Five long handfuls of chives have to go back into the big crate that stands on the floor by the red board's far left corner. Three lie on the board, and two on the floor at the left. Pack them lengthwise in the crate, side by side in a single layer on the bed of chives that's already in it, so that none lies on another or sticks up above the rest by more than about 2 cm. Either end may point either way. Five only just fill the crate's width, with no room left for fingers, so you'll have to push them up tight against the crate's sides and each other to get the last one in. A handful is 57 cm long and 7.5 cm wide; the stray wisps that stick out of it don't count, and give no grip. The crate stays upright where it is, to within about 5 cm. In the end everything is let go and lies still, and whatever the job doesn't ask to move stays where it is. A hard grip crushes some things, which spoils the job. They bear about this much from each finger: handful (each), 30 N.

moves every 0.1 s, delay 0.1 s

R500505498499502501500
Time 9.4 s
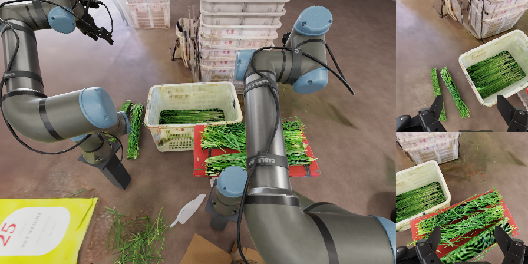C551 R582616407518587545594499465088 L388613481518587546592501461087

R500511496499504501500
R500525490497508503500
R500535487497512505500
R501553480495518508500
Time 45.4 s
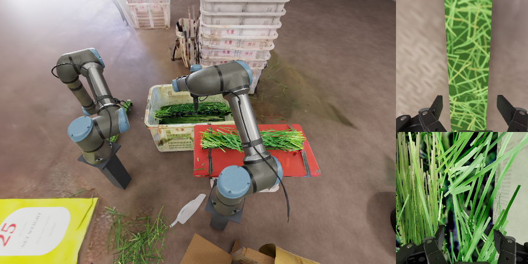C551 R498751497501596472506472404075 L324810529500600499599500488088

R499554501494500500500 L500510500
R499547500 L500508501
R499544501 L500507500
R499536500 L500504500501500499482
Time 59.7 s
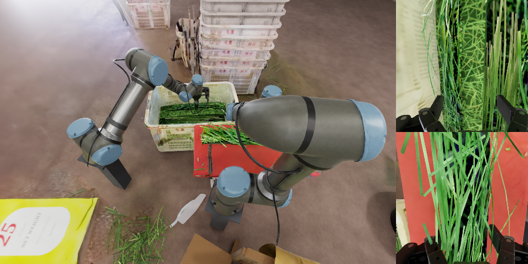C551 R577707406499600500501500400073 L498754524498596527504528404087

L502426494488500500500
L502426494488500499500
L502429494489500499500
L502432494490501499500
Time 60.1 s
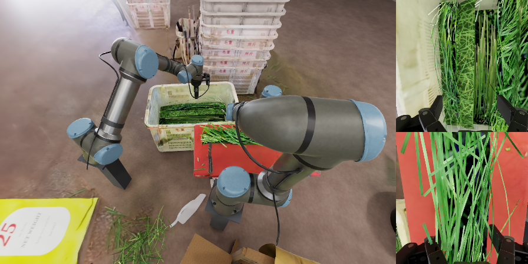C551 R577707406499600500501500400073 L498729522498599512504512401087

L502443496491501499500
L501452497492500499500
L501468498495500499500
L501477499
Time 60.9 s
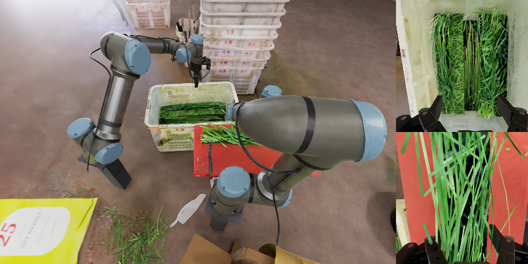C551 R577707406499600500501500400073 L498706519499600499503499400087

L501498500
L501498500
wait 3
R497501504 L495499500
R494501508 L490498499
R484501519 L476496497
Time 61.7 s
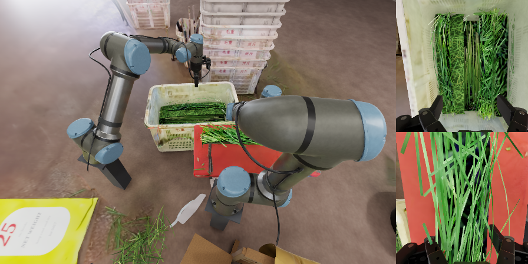C551 R576707407499600500501500400073 L498705519500600500503500400087

R477501528 L467494496
R465501542 L450491495
R459502549500499500500 L441490494
R452502557 L432488492
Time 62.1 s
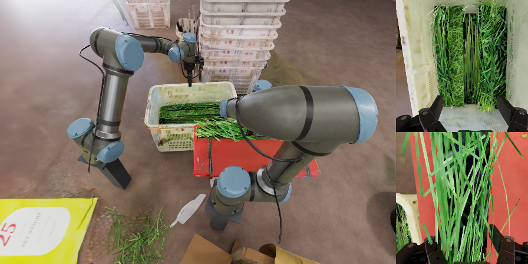C551 R567707419499600500501500400073 L485703518500600500503500400087

R450503560 L430488491
R449502562 L428487491
R449503562499499500500 L428488492
R449503561 L429487492
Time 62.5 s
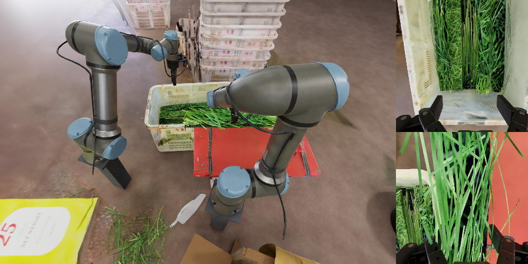C551 R549707441499600501502501400073 L459698515500600500503500400087

R449503562 L429488492
R448503561 L428488491
R449503561 L428488491
R449504560499499500500 L429488491
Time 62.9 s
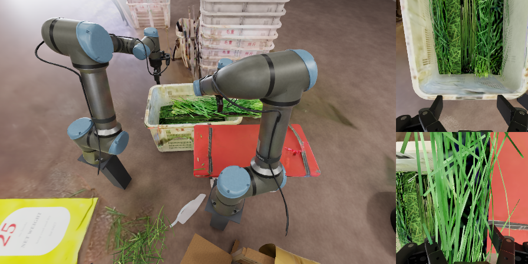C551 R530708464499600500503500400073 L433693512500600500503500400087

R449504561 L429487491
R448504561 L429488491
R448503561 L428488491
R451503558500499500500 L431489491
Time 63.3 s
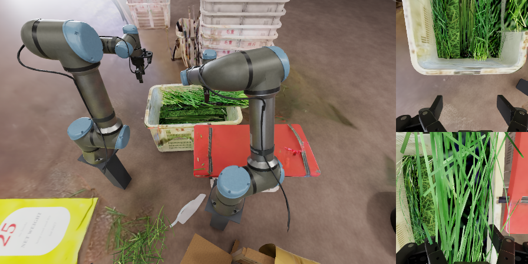C551 R514708483499600499504499400073 L411689510500600500503500400087

R453504556 L433489491
R461504546 L444491492
R468503539 L453493494
R480503524 L470496496
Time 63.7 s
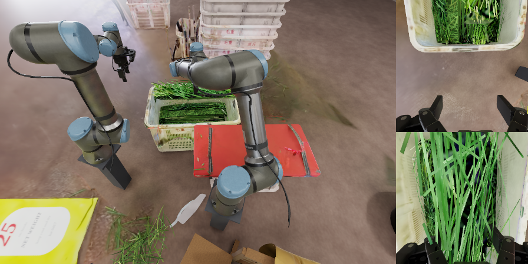C551 R496709506499600500505500400073 L385684507500600500503500400087

R486503517 L480497497
R494503506 L492499498
R498502503 L496500498
R501503499 L499502499
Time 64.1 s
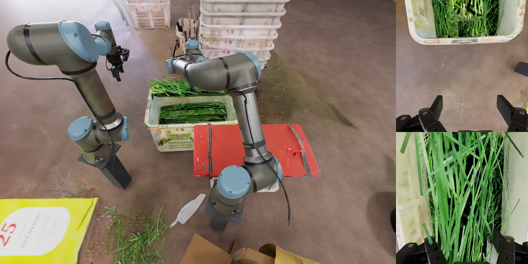C551 R491709512499600500505500400073 L378683506500600500503500400087

R501503500 L499502499
R501502500
R500501500
hold
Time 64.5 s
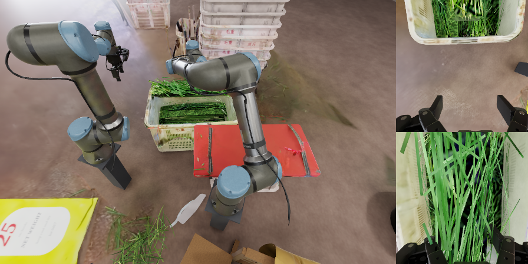C551 R491710511499600499505499400073 L378683506500600500503500400087

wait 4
R500505500
R500511500
R500526499
R500538497
R500554496
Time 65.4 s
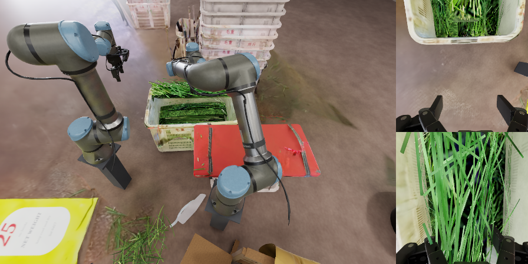C551 R491715512499600500505500400073 L378683506500600500503500400087

R499562496
R500568496
R500567497
R500563497
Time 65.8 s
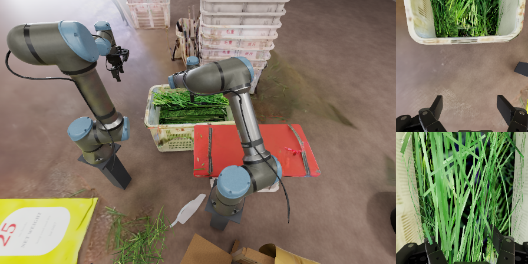C551 R491736511499600500505500400073 L378683506500600500503500400087

R500560498
R500549498
R500540498
R499524500
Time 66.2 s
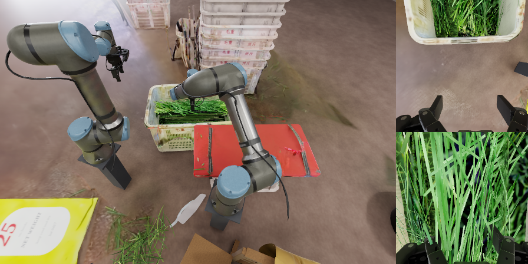C551 R491756510499600499505499400073 L378683506500600500503500400087

R499517500
R499511500
R500510499
R500509500
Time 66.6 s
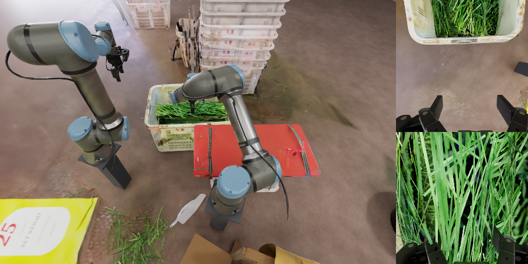C551 R491762510499600499505499400073 L378683506500600500503500400087

R500509500
R500509500
R500509499
R500509500
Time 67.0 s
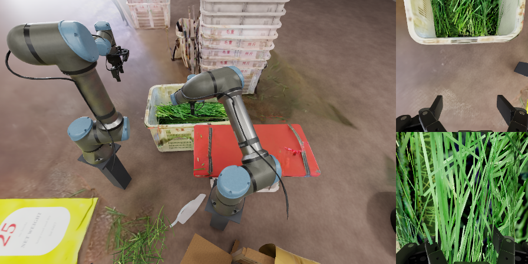C551 R491765510499600499505499400073 L378683506500600500503500400087

R500510500
R500514500
R500518499
R500521500
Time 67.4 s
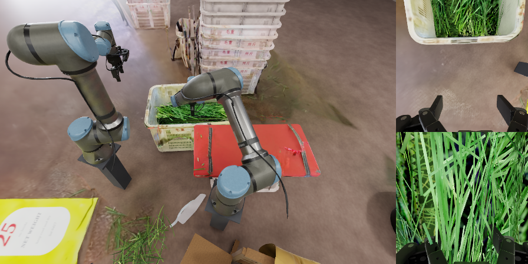C551 R491769510499600499505499400073 L378683506500600500503500400087

R500521500
R499519500
R500516499
R500512500
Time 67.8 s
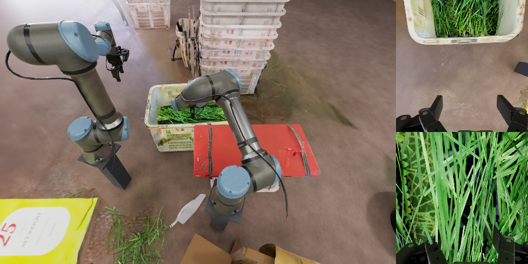C551 R491776510499600499505499400073 L378683506500600500503500400087

R500509500
R500505500
R500503499
hold
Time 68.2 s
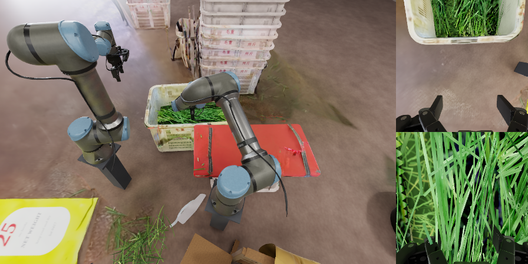C551 R491779510499600499505499400073 L378683506500600500503500400087

hold
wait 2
R500501499499501499515
R500500500499501499515
R500500500500500500514
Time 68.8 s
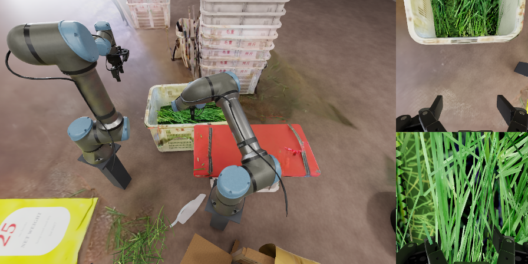C551 R491779510500600499504499400080 L378683506500600500503500400087

hold
R500495499
R500488501
R500480501
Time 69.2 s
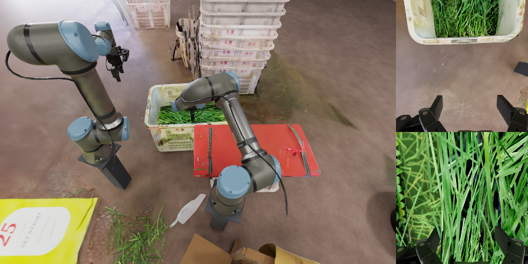C551 R491779509499600499505499400087 L378683506500600500503500400087

R500476501
R501469501
R500465501
R501454501
